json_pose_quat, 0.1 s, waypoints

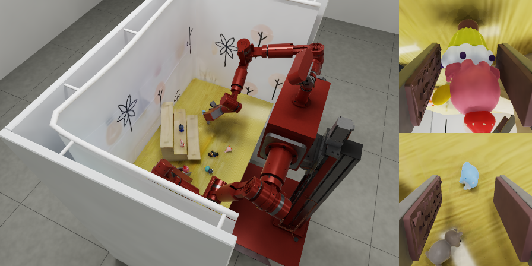R 442 -171 53, 63 -29 -72, -43 -90 -1, 37. L 386 225 42, -12 -63 -76, 98 -20 1, 39. Camera 35 825 1302, 25 -54 -80, -91 -42 0
{"right": {"position": [0.442, -0.171, 0.053], "rotation": [0.079, 0.905, -0.207, 0.364], "gripper": 0.037}, "left": {"position": [0.386, 0.225, 0.042], "rotation": [0.222, 0.727, 0.594, -0.263], "gripper": 0.039}}

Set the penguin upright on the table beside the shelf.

{"right": {"position": [0.462, -0.181, 0.030], "rotation": [0.081, 0.905, -0.207, 0.364], "gripper": 0.035}, "left": {"position": [0.386, 0.224, 0.036], "rotation": [0.221, 0.726, 0.597, -0.260], "gripper": 0.033}}
